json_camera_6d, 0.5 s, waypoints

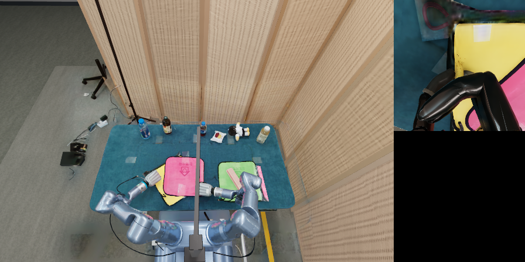R 42 417 1413, -2 55 83, -100 -5 1, 9, tips -25 100 101, -44 115 130, -48 85 91, -60 85 75, -70 83 58. L -306 353 1444, -1 55 83, 81 -48 33, 8, tips 26 98 106, 50 109 129, 49 82 88, 57 80 67, 73 82 57. Camera 1418, 1 -55 -83
{"right": {"position": [0.042, 0.417, 1.413], "rotation": [-0.051, 0.833, -0.551, -0.998, -0.054, 0.010], "gripper": 0.009, "thumb": [-0.025, 0.100, 0.101], "index": [-0.044, 0.115, 0.130], "middle": [-0.048, 0.085, 0.091], "ring": [-0.060, 0.085, 0.075], "little": [-0.070, 0.083, 0.058]}, "left": {"position": [-0.306, 0.353, 1.444], "rotation": [-0.583, -0.683, 0.441, 0.812, -0.481, 0.330], "gripper": 0.008, "thumb": [0.026, 0.098, 0.106], "index": [0.050, 0.109, 0.129], "middle": [0.049, 0.082, 0.088], "ring": [0.057, 0.080, 0.067], "little": [0.073, 0.082, 0.057]}}

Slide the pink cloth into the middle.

{"right": {"position": [0.042, 0.415, 1.412], "rotation": [-0.050, 0.834, -0.549, -0.998, -0.055, 0.007], "gripper": 0.000, "thumb": [-0.025, 0.100, 0.101], "index": [-0.044, 0.115, 0.130], "middle": [-0.048, 0.085, 0.091], "ring": [-0.060, 0.085, 0.075], "little": [-0.070, 0.083, 0.058]}, "left": {"position": [-0.310, 0.354, 1.444], "rotation": [-0.590, -0.678, 0.438, 0.807, -0.487, 0.333], "gripper": 0.000, "thumb": [0.026, 0.098, 0.107], "index": [0.050, 0.109, 0.129], "middle": [0.049, 0.082, 0.088], "ring": [0.057, 0.080, 0.067], "little": [0.073, 0.082, 0.057]}}
